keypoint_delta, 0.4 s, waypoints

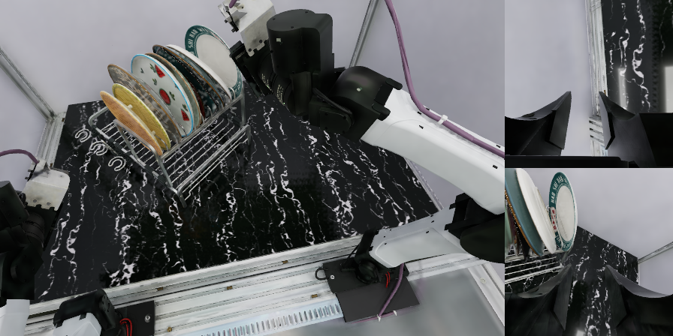R 15 316 463, -37 17 91, 80 -43 41, 40. L -463 516 216, -57 54 62, 73 67 8, 36. Camera 716, 0 82 57, 100 0 0

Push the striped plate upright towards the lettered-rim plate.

R507508494502510500507501503 L500500500497497500504503501
